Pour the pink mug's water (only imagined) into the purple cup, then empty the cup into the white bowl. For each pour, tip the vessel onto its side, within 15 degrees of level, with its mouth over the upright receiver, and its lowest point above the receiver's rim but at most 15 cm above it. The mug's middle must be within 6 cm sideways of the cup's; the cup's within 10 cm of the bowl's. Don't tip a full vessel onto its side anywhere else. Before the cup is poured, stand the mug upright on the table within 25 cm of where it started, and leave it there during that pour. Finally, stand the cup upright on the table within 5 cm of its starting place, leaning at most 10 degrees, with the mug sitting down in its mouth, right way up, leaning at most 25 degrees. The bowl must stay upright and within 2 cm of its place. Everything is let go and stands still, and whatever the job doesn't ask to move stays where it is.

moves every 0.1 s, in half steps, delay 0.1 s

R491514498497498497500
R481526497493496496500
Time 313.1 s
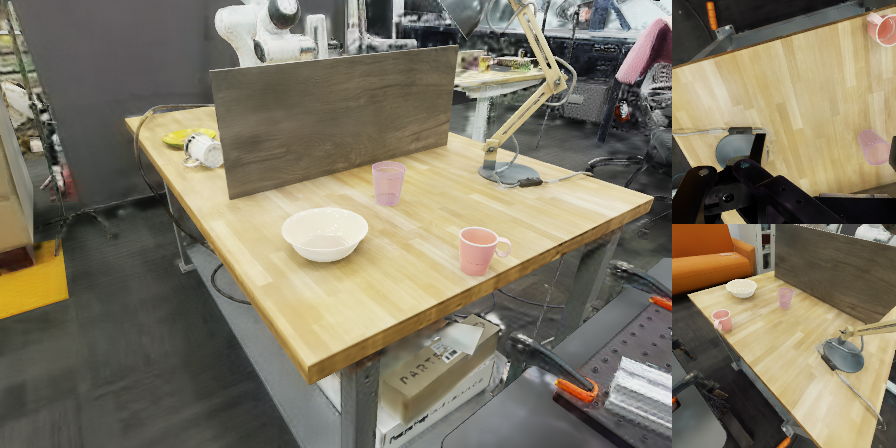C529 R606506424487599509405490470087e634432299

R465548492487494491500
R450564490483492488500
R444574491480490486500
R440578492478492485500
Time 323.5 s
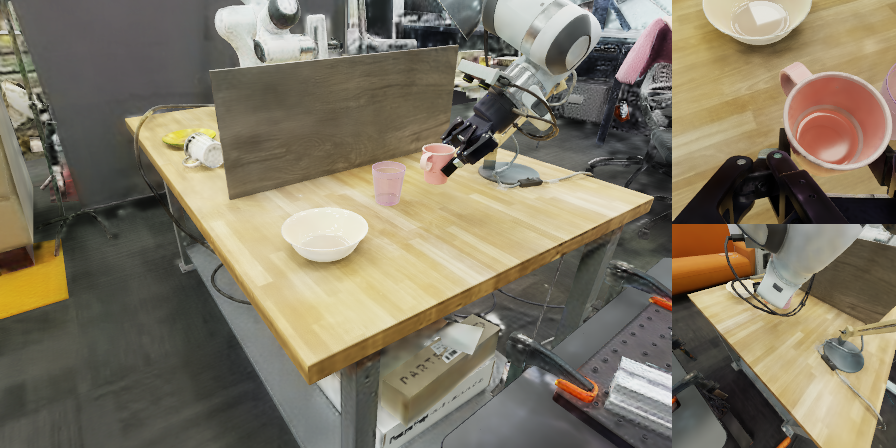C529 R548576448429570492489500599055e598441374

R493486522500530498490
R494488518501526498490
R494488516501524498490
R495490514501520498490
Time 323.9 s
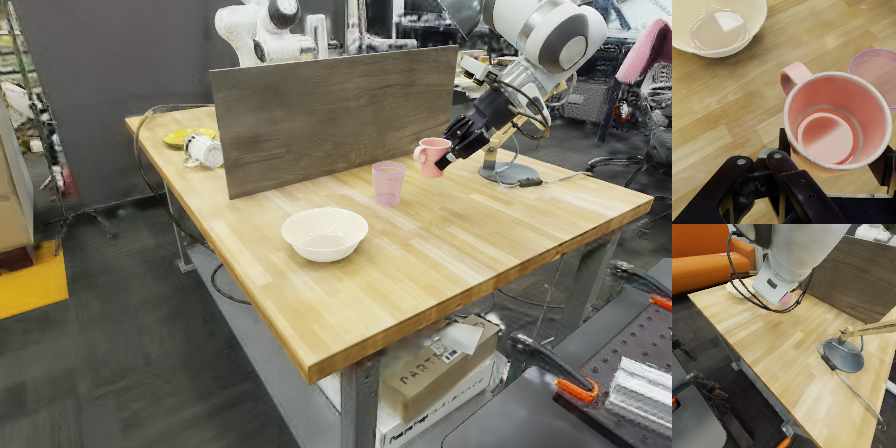C529 R548575452429570502503500600055e598440372

R494490510500518498490
R494490510500516498490
R495488512500518498490
R496490507501512498490
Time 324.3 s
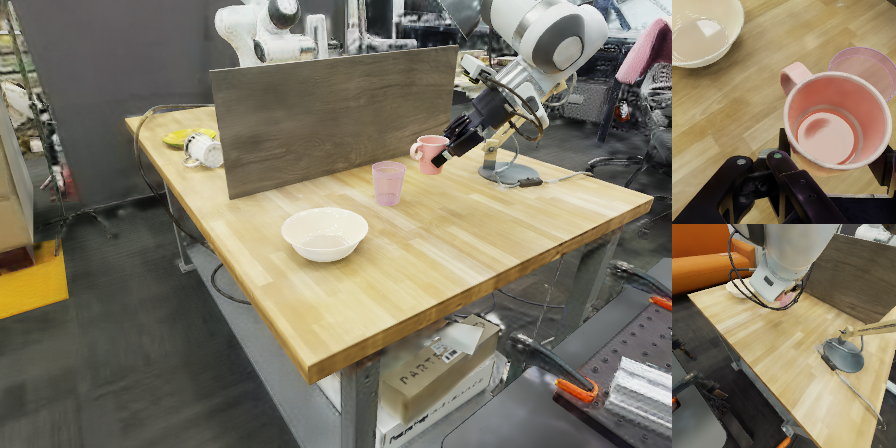C529 R547575455429570508512501599055e598440372

R496490501501508498490
R497492497
R499492494
R499492494
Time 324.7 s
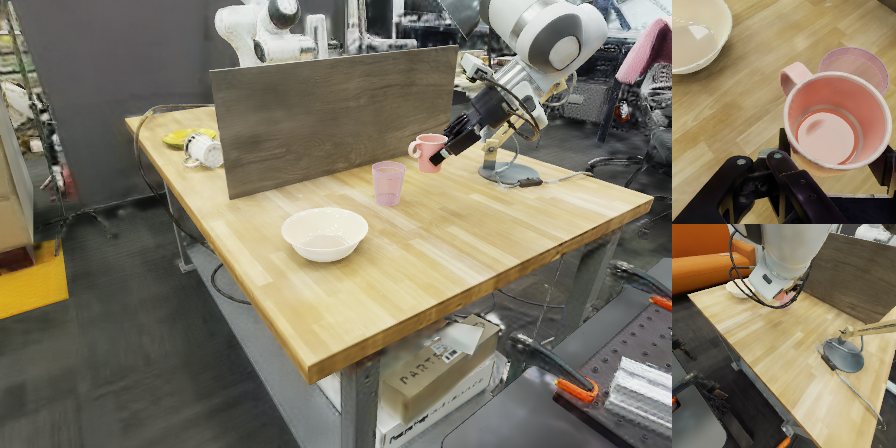C529 R547575456430570511516501599055e597440371

R499492494
R497492495
R497494495
R499496496
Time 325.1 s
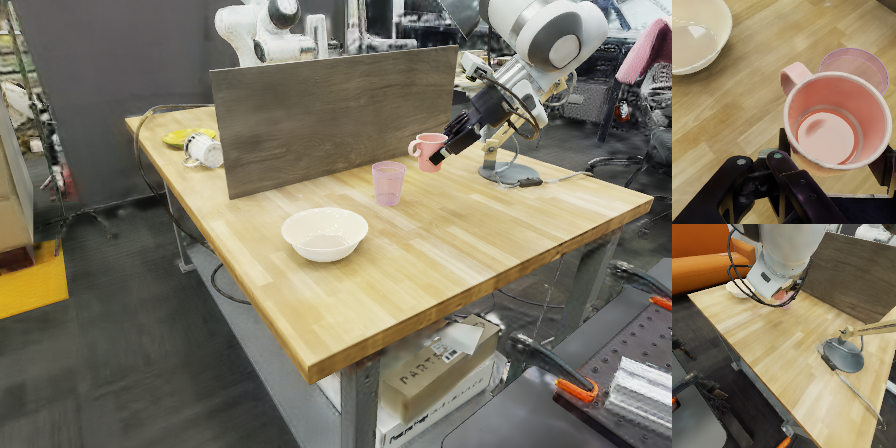C529 R547574456430571512517500599055e598439371

hold
hold
hold
hold
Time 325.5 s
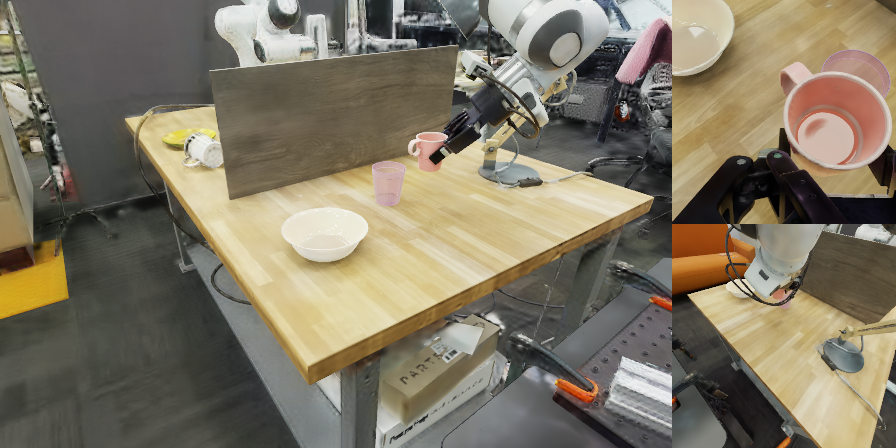C529 R547573455431571512517500599055e598439370

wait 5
R496500509499498496490
R494500516499494490490
R486496533499488478490
R474492546498482466490
R466490560497478455490
R462494569497476449490
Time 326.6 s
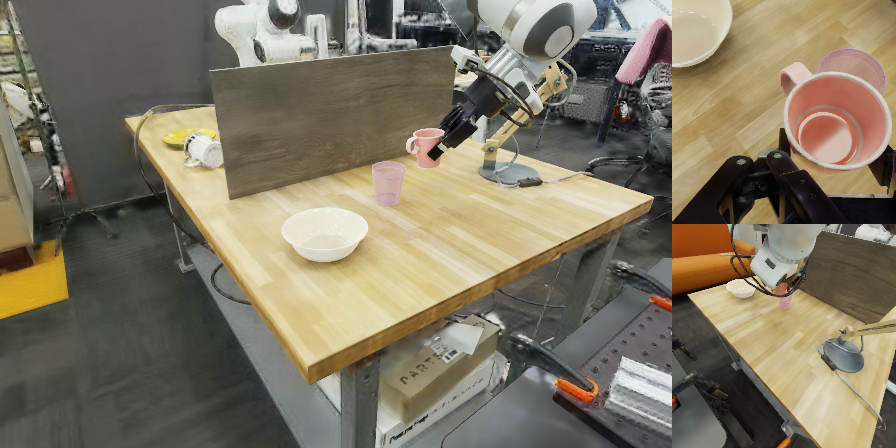C529 R545572458437578508512500599055e596439369

R465502573497476447490
R472508575497476447490
R479516565498478445490
R485520553498476445490
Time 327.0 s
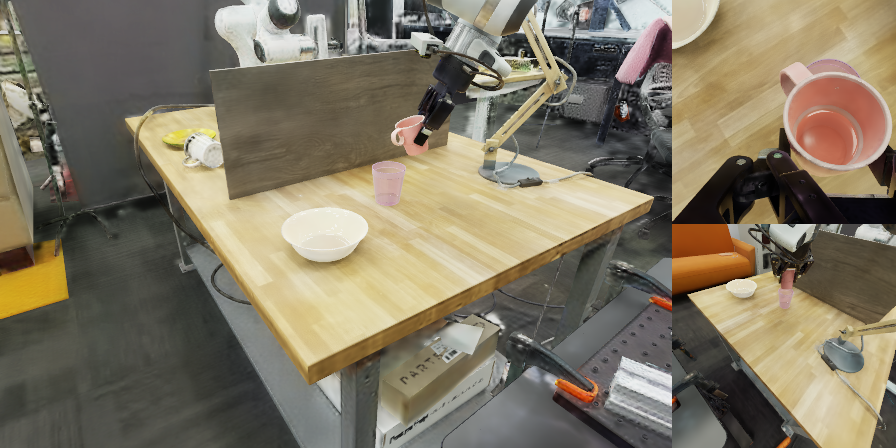C529 R539568467460592502499498600055e589442370

R489520538500476444490
R491518529500474444490
R496516524502474444490
R498514523502476442490
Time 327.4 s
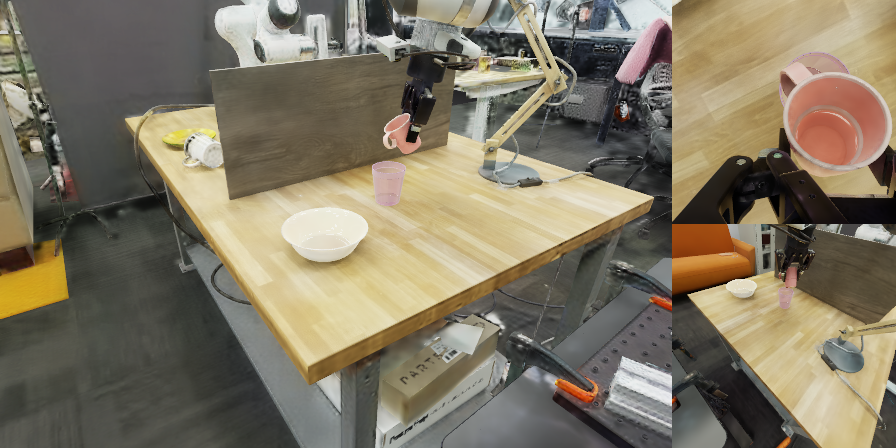C529 R536569470484599501487497599055e580447371

R501512522506476441490
R506510523508476440490
R508508523510476440490
R510506524512476439490
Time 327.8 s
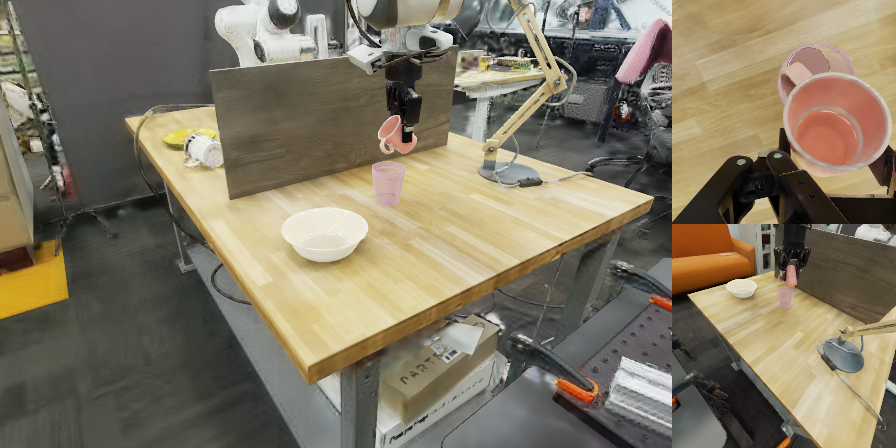C529 R534569471508600504475498597055e572451369

R510502524513480439490
R510498522513484439490
R507494519515490436490
R505490519519494435490
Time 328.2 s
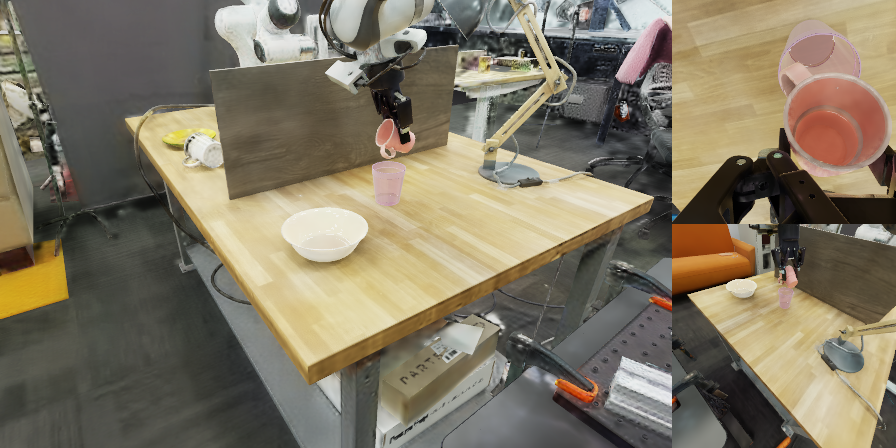C529 R533569471531594512467499594055e563457367

R505486519521496435490
R503484520521498437490
R505484521517498446490
R506484525515500455490
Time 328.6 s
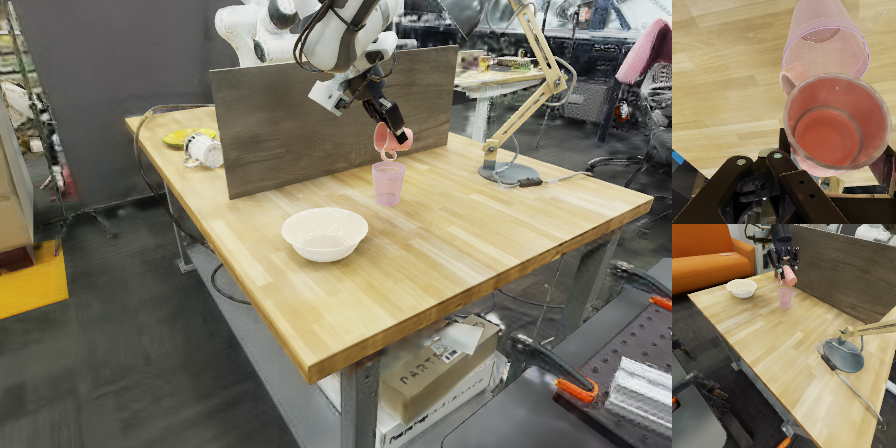C529 R532569470553582520466500594055e555464364

R511486526511500468490
R515484525507500478490
R516484523506498482490
R517482518504498484490
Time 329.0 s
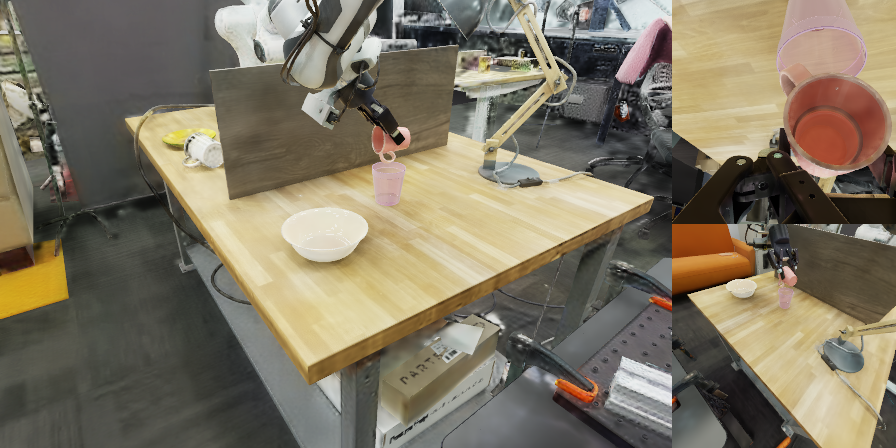C529 R531569471559578522466499594055e552470364

R516484515502498485490
R511490510501500487490
R505496505500500492490
R501500504
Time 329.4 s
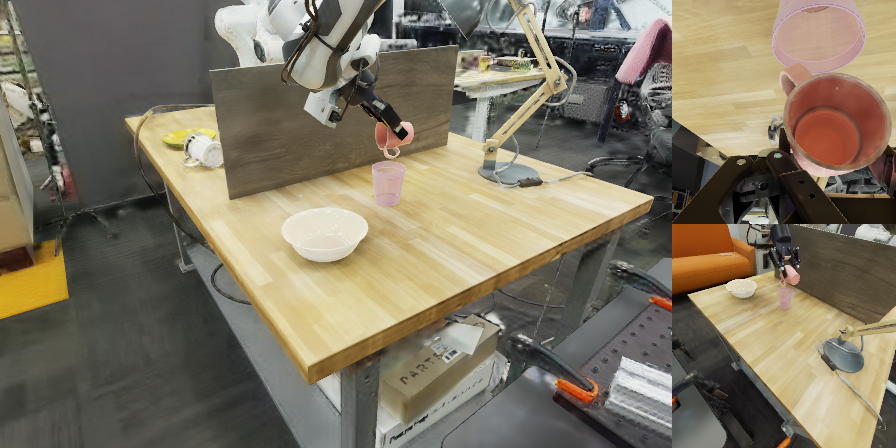C529 R533567473564574523466500594055e551471364

hold
hold
hold
hold
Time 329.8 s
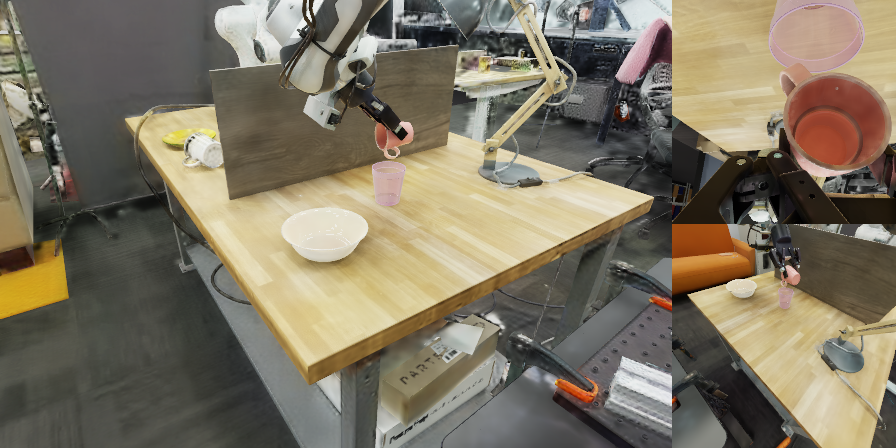C529 R533567474565573523466500594055e550472364

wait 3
R505500495498500507490
R509502494495500512490
R517506487490504527490
R526512481487506540490
R531518474483508554490
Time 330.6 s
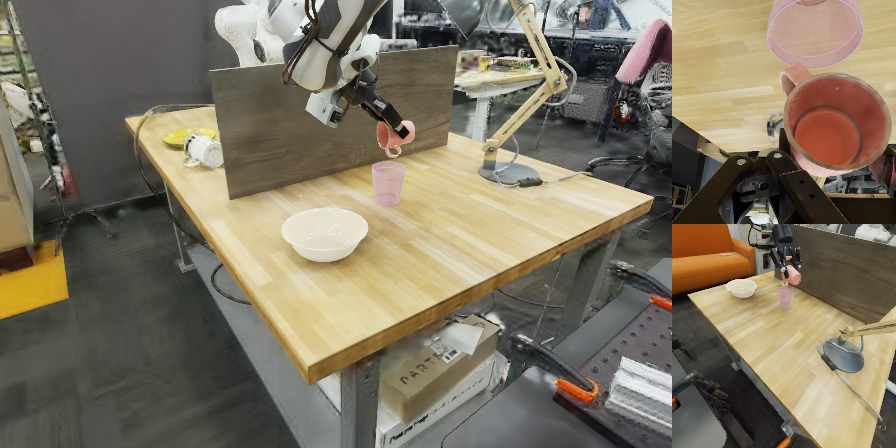C529 R535567475561576522467500594055e553470365

R534518465480510561490
R529518453477510566490
R526518446478510567490
R519520437480510569490
